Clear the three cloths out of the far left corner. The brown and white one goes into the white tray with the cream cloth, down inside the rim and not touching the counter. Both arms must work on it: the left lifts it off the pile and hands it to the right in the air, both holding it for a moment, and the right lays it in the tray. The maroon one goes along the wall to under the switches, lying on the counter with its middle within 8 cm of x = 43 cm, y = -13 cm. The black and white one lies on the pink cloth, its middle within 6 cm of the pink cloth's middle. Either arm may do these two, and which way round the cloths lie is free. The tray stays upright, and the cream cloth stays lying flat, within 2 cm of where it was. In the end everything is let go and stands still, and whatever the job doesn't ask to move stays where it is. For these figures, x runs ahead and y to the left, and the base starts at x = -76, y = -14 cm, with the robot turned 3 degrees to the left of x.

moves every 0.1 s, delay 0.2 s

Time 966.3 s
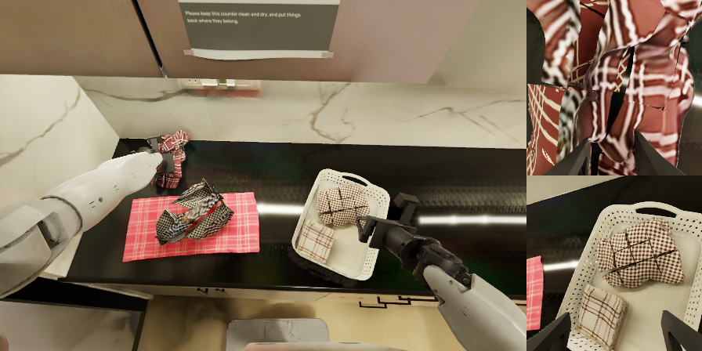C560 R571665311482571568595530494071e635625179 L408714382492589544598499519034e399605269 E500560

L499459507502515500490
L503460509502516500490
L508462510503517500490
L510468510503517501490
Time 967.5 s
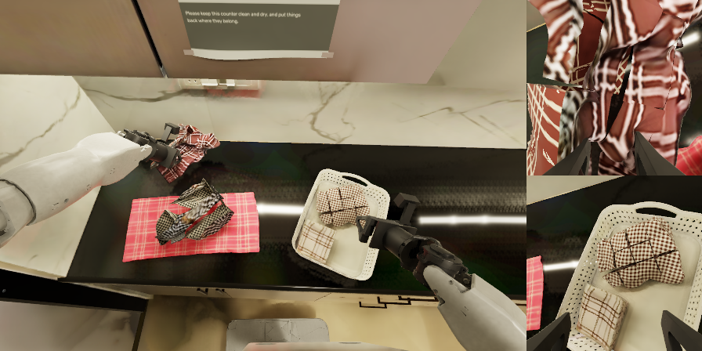C560 R571665311482571568595530494071e635625179 L425695379522590538587499450034e389590270 E500560

L530492512503517499490
L530497508501518500490
L530494511502518500490
L531491515503518499490e520505515
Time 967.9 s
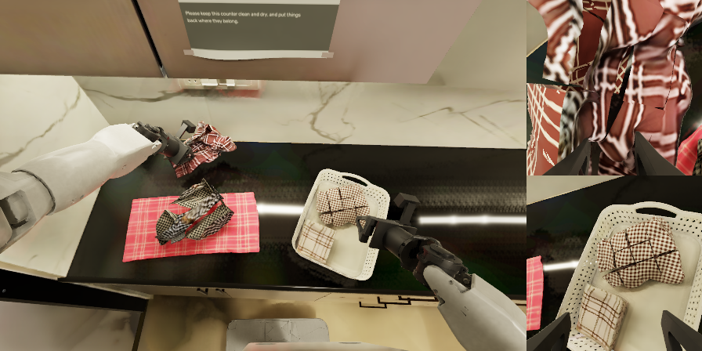C560 R571665311482571568595530494071e635625179 L436695381532589531571499430034e394591275 E500560

L532489517503518498490e522507514
L526507512502511499490
L522522506501506500490
L516520503501503500490
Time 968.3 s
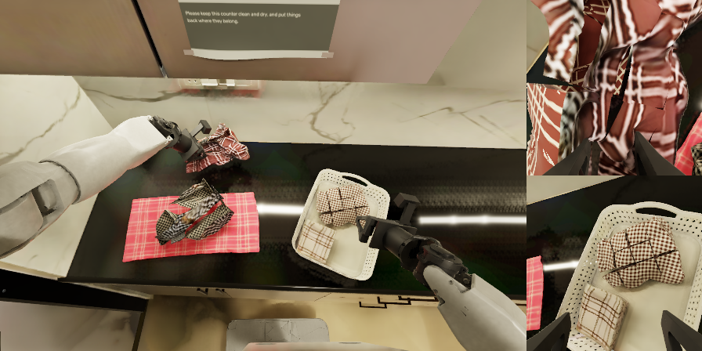C560 R571665311482571568595530494071e635625179 L447696385539589524552500414034e402594280 E500560

L512519501
L508515505e519516500
L503514506e519516499
L505511505
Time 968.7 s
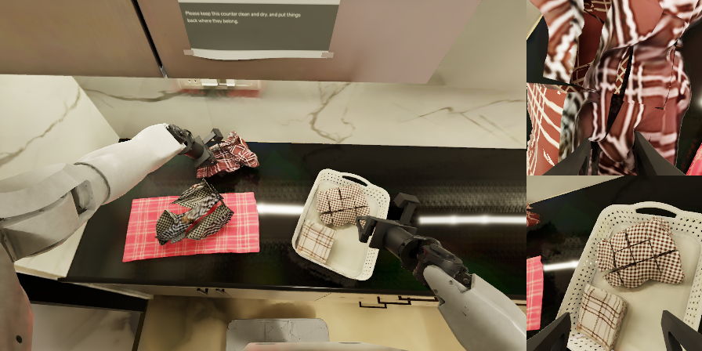C560 R571665311482571568595530494071e635625179 L454707384540589521548499412034e411600283 E500560

L504508502
L502502506
L502500506
L502499507
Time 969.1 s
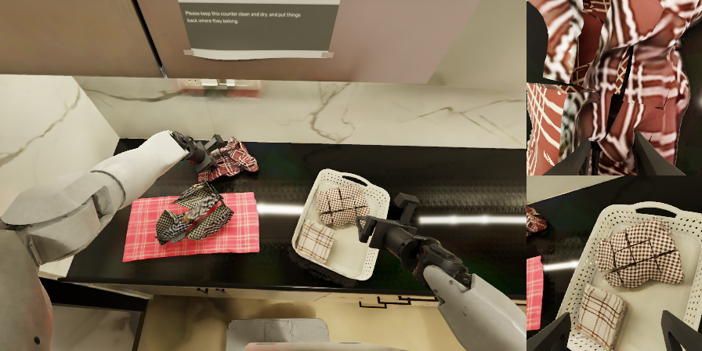C560 R571665311482571568595530494071e635625179 L454714384539589521549499413034e417606283 E500560

L501500506
L500500506
L500500506
L501499505
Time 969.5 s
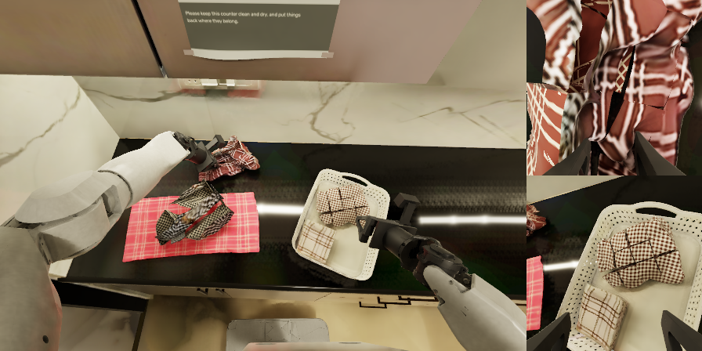C560 R571665311482571568595530494071e635625179 L454715385540589522549500413034e420607284 E500560

L500498504
L500497503
L500497502
L499497502
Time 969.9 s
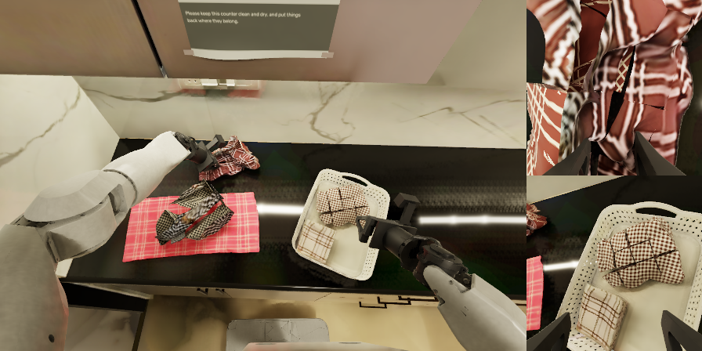C560 R571665311482571568595530494071e635625179 L454716386540589522549500413034e422607285 E500560

L499497502
L500497502
L500497501
L499497501
L499497501
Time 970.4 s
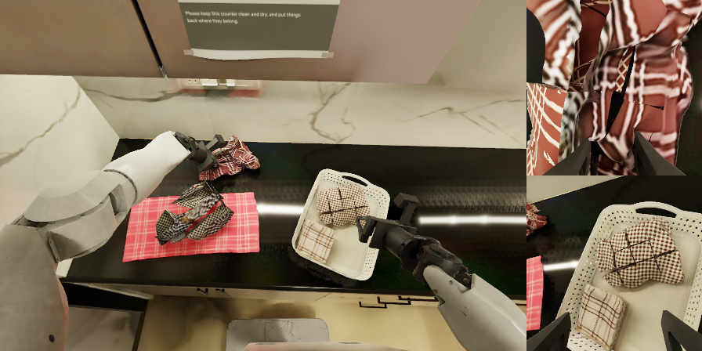C560 R571665311482571568595530494071e635625179 L454716386540589523548500412034e422607285 E500560

L499498501
L500498501
L500498501
L499498500
L500498500
L500498500
L500498501
L500498501
L501498500
L500498500
L500498500
L500498500
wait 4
L500498500500500500540
L500498500500500500540
L499498500500500500537
L500498500500500500516
hold
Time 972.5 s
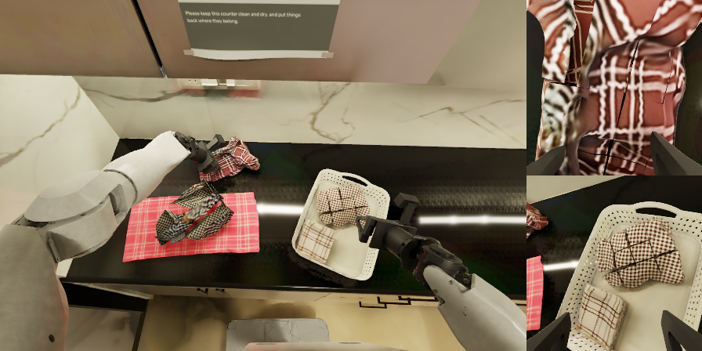C560 R571665311482571568595530494071e635625179 L454716386540589523548501412065e422607285 E500560

hold
hold
hold
L500476501
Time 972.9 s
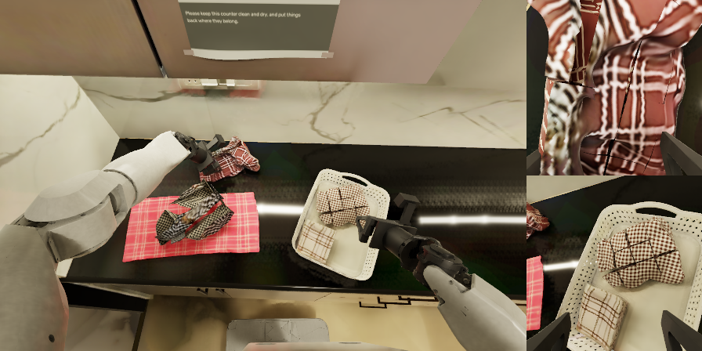C560 R571665311482571568595530494071e635625179 L454716386540589523548501412074e421607284 E500560

L500454500
L496441500
L489434508
L490437502
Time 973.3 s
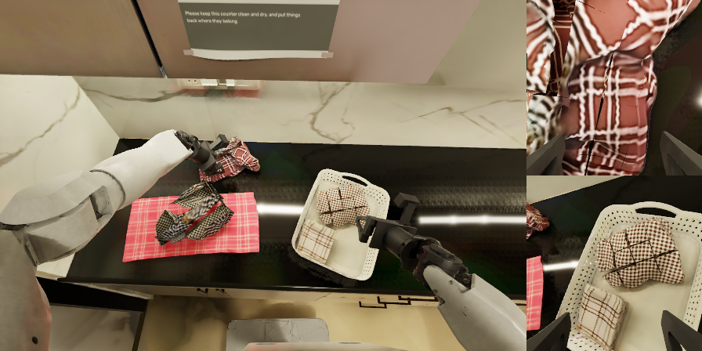C560 R571665311482571568595530494071e635625179 L458709383541589520547499412074e414603282 E500560

L494443492
L498447482
L496453474
L496454469
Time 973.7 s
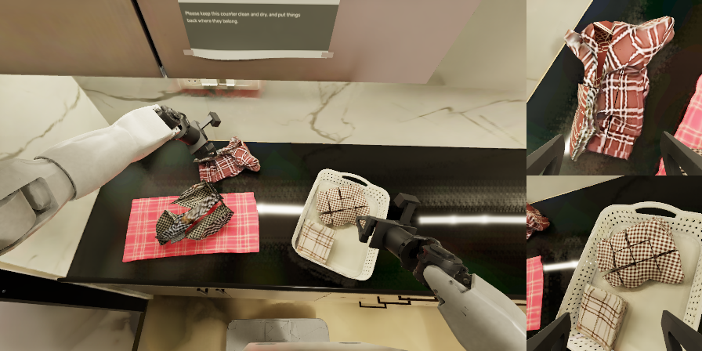C560 R571665311482571568595530494071e635625179 L455683384540589523548501412074e398591278 E500560

L494453469
L494471481
L496486496
L498497503
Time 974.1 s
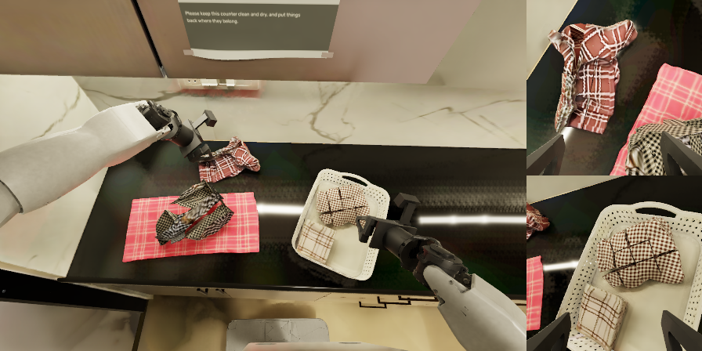C560 R571665311482571568595530494071e635625179 L455669370540589522548500412074e386584270 E500560

L502498501
L502498500
L502498500
L501498500
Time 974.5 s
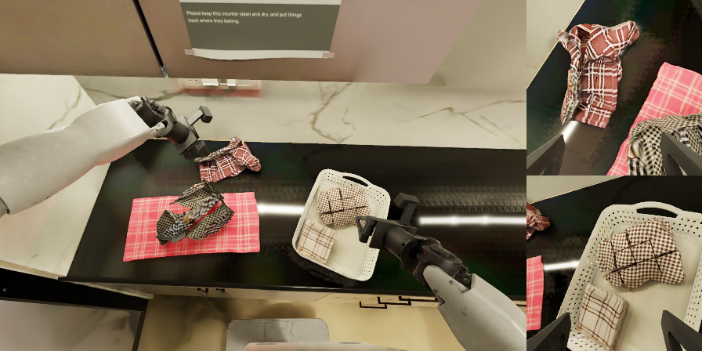C560 R571665311482571568595530494071e635625179 L453666371540589523549501413074e384582268 E500560

hold
hold
hold
hold
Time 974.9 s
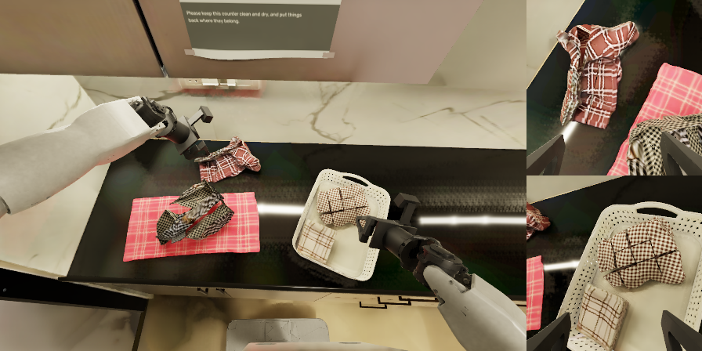C560 R571665311482571568595530494071e635625179 L454666371540589523548501413074e384582269 E500560

L499498500
hold
L500498500
hold
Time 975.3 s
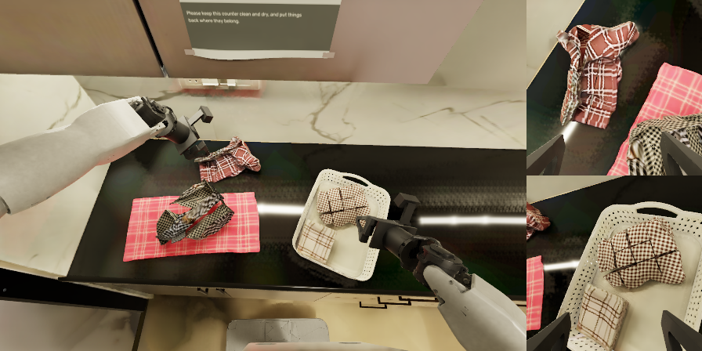C560 R571665311482571568595530494071e635625179 L454666371540589523548501413074e384582269 E500560

hold
hold
hold
hold
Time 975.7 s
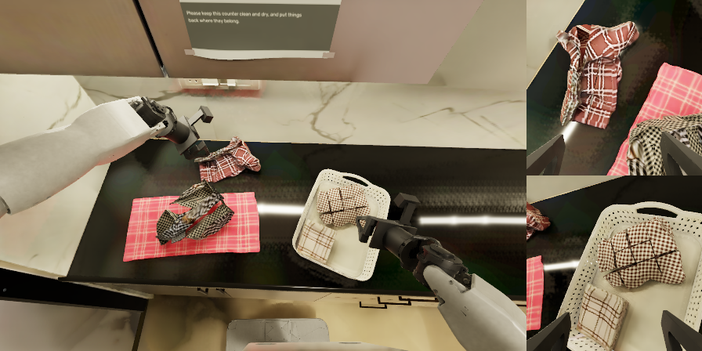C560 R571665311482571568595530494071e635625179 L454666371540589523548501413074e384582269 E500560

hold
hold
hold
hold
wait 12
done
